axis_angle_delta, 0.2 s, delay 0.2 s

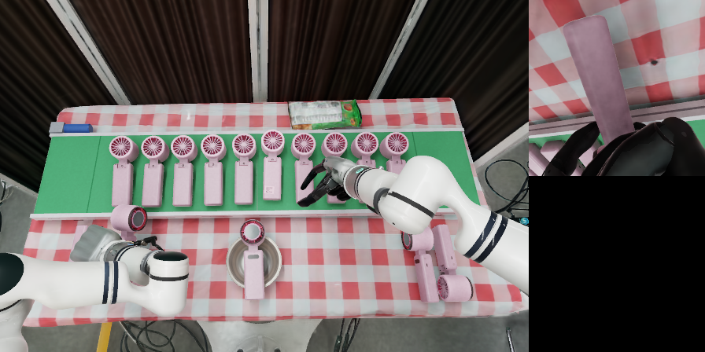R 434 -79 215, -14 90 -41, 78 -16 -61, 54, tips -32 92 119, -47 134 135, -42 84 79, -49 82 58, -69 84 49. L 341 318 106, 36 -24 -90, 33 94 -12, 30, tips 15 97 113, 36 122 138, 40 86 94, 46 86 65, 62 90 52. Camera 209 -6 889, 37 1 -93, 3 -100 0

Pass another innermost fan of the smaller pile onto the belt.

right position: -3.8 0.7 -0.1; rotation: 0.71 0.62 -0.33 24.5; gripper: 7.1; thumb: -0.1 -0.3 0.3; index: 0.0 0.5 0.0; middle: 0.0 0.0 0.0
left position: 2.4 -9.8 2.1; rotation: -0.92 -0.38 -0.05 33.3; gripper: 0.7; index: 0.0 0.0 0.0; little: 0.0 0.0 0.0
